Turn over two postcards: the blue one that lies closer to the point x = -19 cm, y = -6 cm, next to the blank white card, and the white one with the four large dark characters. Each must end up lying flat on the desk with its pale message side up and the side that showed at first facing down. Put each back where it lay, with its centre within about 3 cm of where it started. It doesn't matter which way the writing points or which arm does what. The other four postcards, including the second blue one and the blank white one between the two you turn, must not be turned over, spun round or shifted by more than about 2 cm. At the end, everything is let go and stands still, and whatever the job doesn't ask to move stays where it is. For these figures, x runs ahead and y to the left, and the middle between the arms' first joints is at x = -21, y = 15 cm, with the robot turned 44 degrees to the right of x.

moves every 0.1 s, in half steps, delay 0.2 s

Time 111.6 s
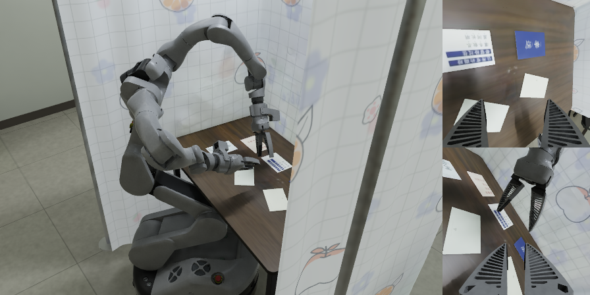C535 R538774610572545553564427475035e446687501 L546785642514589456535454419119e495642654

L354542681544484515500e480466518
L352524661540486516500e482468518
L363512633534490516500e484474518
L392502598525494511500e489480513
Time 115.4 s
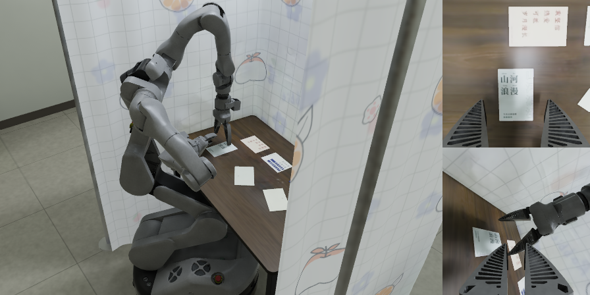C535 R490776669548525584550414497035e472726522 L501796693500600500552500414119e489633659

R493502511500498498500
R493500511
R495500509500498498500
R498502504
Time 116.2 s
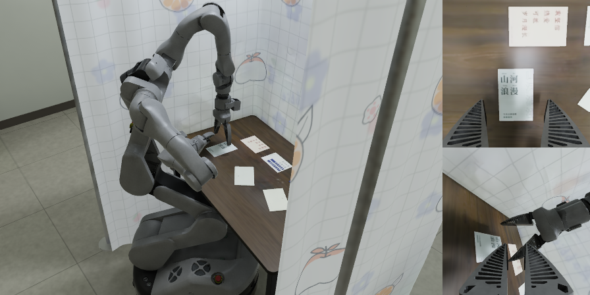C535 R488777671547524585549413498035e473729524 L501796693500600500552500414119e490633660

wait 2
L500510500
L500520500
L500524498e521506528
L498516496e514498535
L498514498498498500495
L496516500500500500495
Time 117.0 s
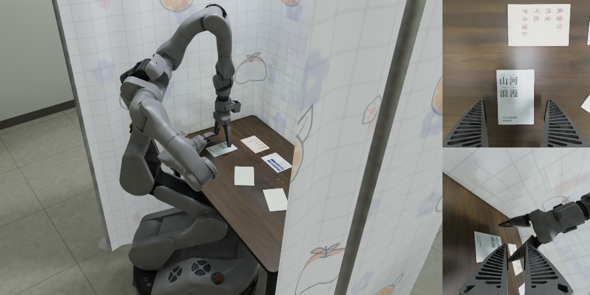C535 R488777671547524585549413498035e473729524 L502799693500600500552500414119e493635662

L496518500500500500495
L498518498
L498516498
L500514498
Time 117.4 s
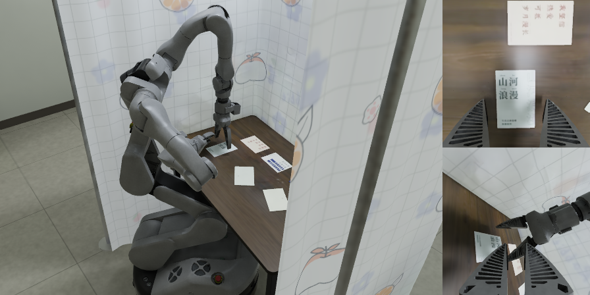C535 R488777671547524585549413498035e473729524 L502802693500600499552499414113e495636664

L498512496e509506511
L498510496e507504511
L496508498
L496508500500500502495
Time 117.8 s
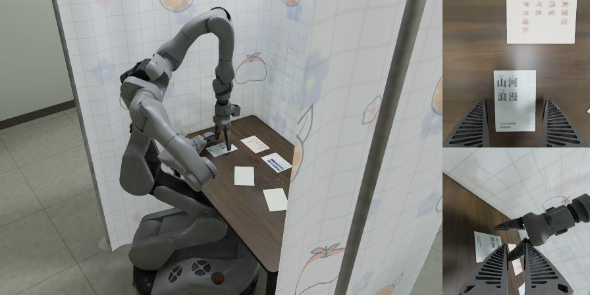C535 R488777671547524585549413498035e473729524 L502805693501600499552499415113e497638665

L498508500500500502495
L498508500500500500494
L496508500
L496506500
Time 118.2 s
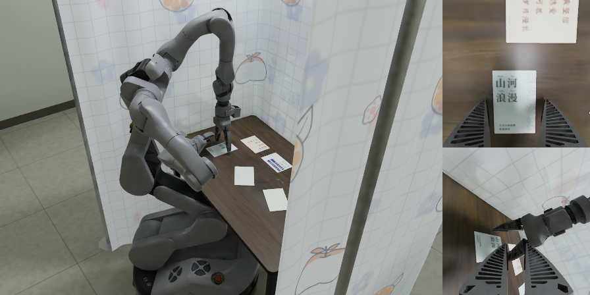C535 R488777671547524585549413498035e473729524 L502806693500600499552499414106e498639666

L496506498
L496506498
L498506498
L498504498
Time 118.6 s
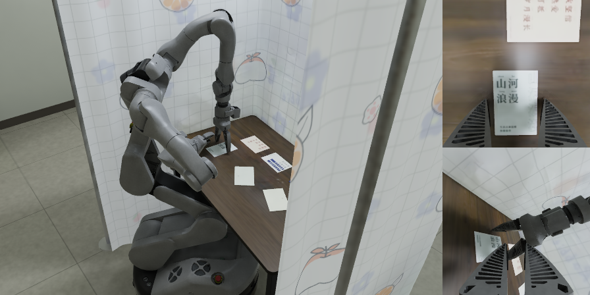C535 R488777671547524585549413498035e473729524 L502807693500600499552499414104e499640666

L500504496
L500506496
L500506498
L500506498
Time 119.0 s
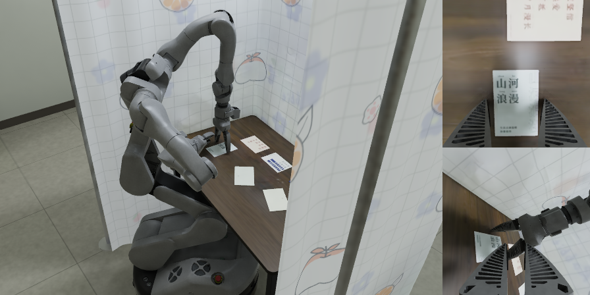C535 R488777671547524585549413498035e473729524 L501808693500600499552499414104e500641666

L502506498
L500504498
hold
hold
